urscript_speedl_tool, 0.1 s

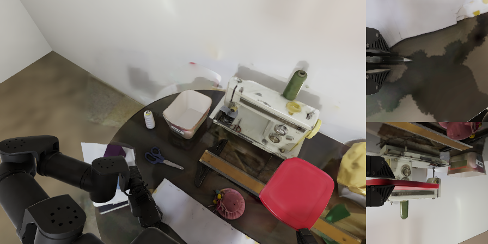R 348 699 53, -10 4 99, 0 -100 4, 11. L -125 880 109, 19 94 -30, -86 1 -51, 29. Camera 899, -1 84 54, 100 1 0

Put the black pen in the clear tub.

speedl(in_tool([0.000, 0.000, 0.000, 0.00, 0.00, 0.00]), a=5) # right
rq_move(255) # right
speedl(in_tool([-0.002, 0.001, 0.017, 0.00, 0.00, 0.00]), a=5) # left
rq_move(189) # left
